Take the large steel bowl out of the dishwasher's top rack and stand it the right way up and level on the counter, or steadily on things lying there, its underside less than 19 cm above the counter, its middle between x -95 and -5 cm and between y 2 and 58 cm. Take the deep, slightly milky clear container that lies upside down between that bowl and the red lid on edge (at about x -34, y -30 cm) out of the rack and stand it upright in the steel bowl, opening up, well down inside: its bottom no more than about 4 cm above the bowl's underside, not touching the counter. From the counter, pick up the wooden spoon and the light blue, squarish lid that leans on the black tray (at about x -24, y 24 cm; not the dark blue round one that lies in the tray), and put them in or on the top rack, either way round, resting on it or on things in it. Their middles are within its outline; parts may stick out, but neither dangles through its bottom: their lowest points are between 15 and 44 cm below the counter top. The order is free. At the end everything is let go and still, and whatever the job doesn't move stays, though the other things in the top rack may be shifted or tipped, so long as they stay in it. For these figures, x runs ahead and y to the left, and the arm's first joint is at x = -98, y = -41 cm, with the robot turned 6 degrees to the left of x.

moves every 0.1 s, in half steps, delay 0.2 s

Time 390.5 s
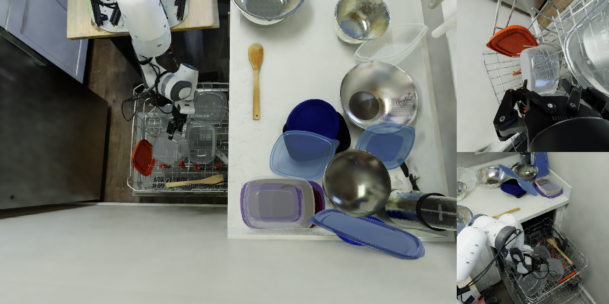C581 R436764308468567433529574560087e437612384

R494526478
R494522483
R497520488
R499518491
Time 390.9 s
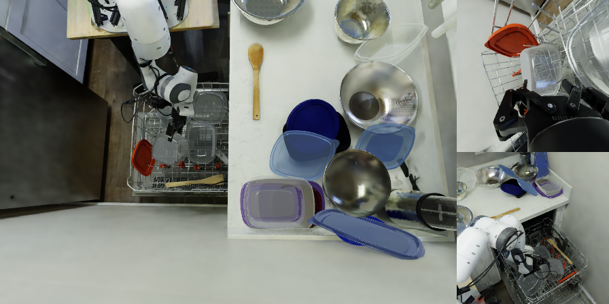C581 R436765306468567433530574560087e437613384

R500518493
R500516493
R500516493
R499516494
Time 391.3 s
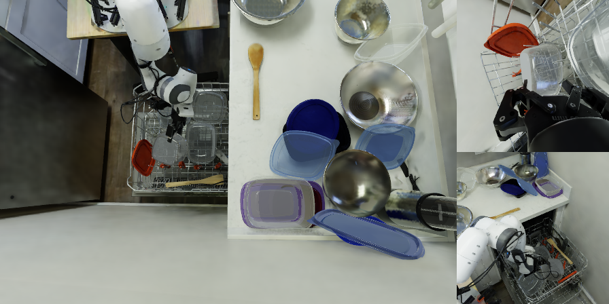C581 R435765306468567433530574560087e436614383

R498512497
R499508498
hold
hold
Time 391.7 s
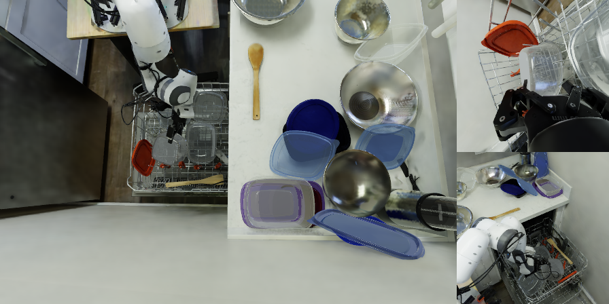C581 R435767305468567433528574561087e436616383

R501496502
R501496502
R499496503
R499496503
R499496503
R499496503
R499496503
R499496503
R499496503
R499496503
R499496503
R499496503
R499496503
R499496503
R494496490497502499500
R487496475
R484498470494500501500
R484498465492500502500
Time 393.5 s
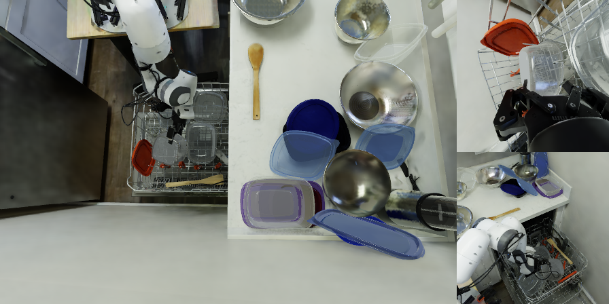C581 R435767304469567433528574561087e436616383

R486498466492498502500
R488498465492496502500
R489498467492496502500
R490498469492496502500
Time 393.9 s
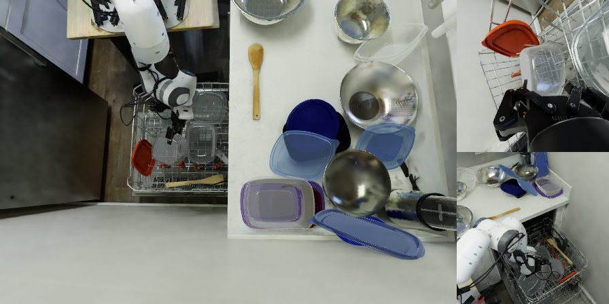C581 R434767304468567433528574561087e436616383

R493496474492498502500
R495496477494498501500
R499486482494498501460
R501478490494498501460
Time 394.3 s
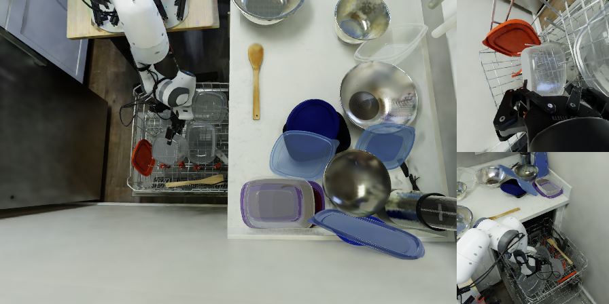C581 R434767303469566432527575561087e435616383

R503466493499498498460
R502452496503496498460
R502442496515494493460
R501438497524492490460
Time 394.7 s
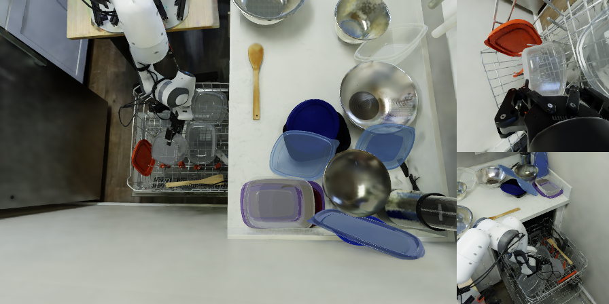C581 R434766302469566432527575561081e435615383

R498442501532492487490
R494448506536490485490
R494466513538490486490
R499482517538490486490
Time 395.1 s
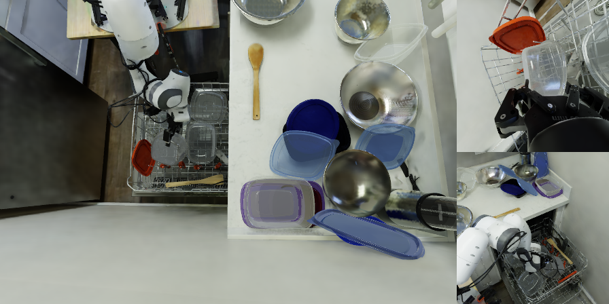C581 R435758301475575439529566569081e431608382

R502498515530492491490
R507508512522492494490
R511512507512494497490
R512512504506496499490
